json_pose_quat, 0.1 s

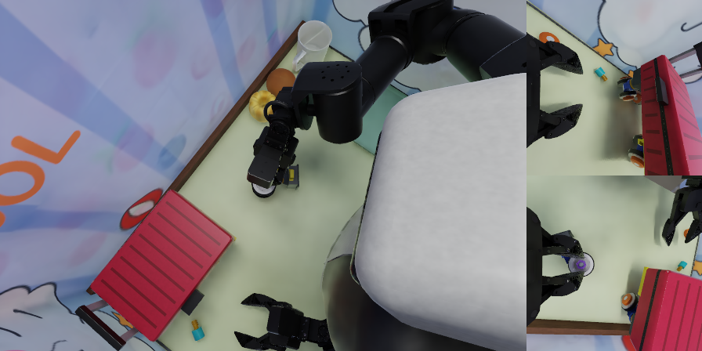R 281 -35 128, -4 36 -93, 98 21 4, 25. L 136 275 62, 65 47 -60, 36 -88 -29, 61. Camera 200 85 871, 12 -17 -98, -82 -58 0
{"right": {"position": [0.281, -0.035, 0.128], "rotation": [0.131, -0.616, -0.766, -0.130], "gripper": 0.025}, "left": {"position": [0.136, 0.275, 0.062], "rotation": [0.213, -0.888, -0.111, -0.393], "gripper": 0.061}}

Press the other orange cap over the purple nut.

{"right": {"position": [0.280, -0.036, 0.129], "rotation": [0.145, -0.644, -0.737, -0.147]}, "left": {"position": [0.115, 0.299, 0.058], "rotation": [0.198, -0.885, -0.148, -0.395], "gripper": 0.060}}
